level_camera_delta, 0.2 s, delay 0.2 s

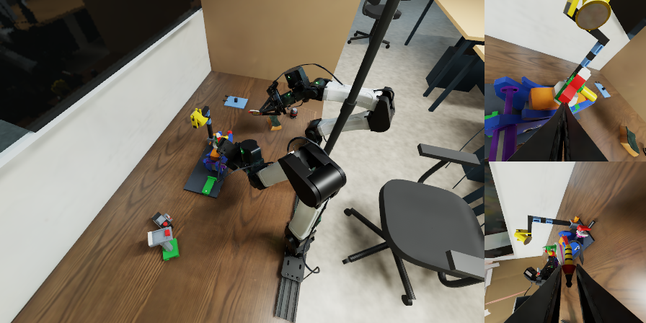R 92 583 734, -87 48 -12, 43 85 31, 21. L -69 639 567, -62 27 74, 57 -49 65, 0. Camera 782, 0 79 62, 100 0 0

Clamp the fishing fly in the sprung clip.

R461463447472466519497
